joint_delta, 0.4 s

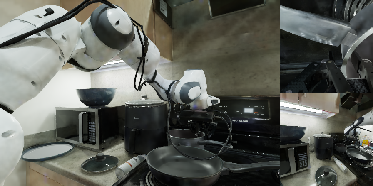R joints 5 40 -23 -85 25 140 -20, 766 -185 86, 30 -5 -95, 11 99 -2, 36. Camera -26 -313 318, 85 52 0, 52 -85 -3

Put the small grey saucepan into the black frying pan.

R488510513513518517484492
